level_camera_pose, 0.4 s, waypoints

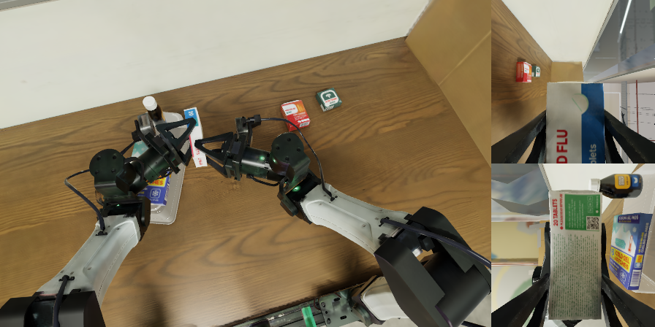R -90 516 231, -97 2 25, 1 100 -2, 50. L -113 517 279, 70 1 71, 0 -100 2, 49. Camera 766, 0 93 36, 100 0 0
R478629308403502525501600498050 L472629320570501571500400502049

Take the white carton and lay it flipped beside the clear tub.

R494632310407510535513599507078 L465630317571509570509400503049
